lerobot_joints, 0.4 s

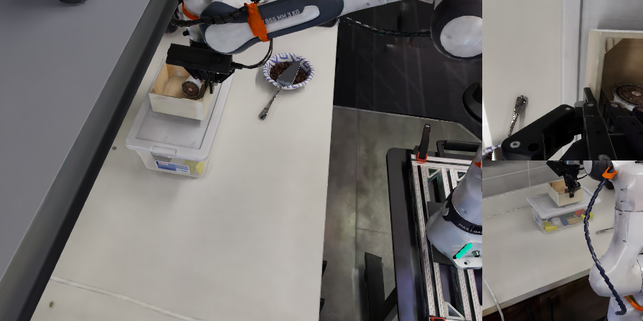R joints -20 20 4 -96 -4 117 80, 636 -169 182, 0 0 -100, 100 -6 0, 6. Camera 434 612 972, 9 -59 -80, -99 -16 0
{"j1.pos": -19.8, "j2.pos": 19.9, "j3.pos": 4.3, "j4.pos": -96.4, "j5.pos": -3.8, "j6.pos": 117.0, "j7.pos": 79.8, "grip.pos": 6}

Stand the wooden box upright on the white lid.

{"j1.pos": -20.0, "j2.pos": 21.7, "j3.pos": 4.8, "j4.pos": -93.0, "j5.pos": -3.5, "j6.pos": 115.3, "j7.pos": 79.7, "grip.pos": 0}
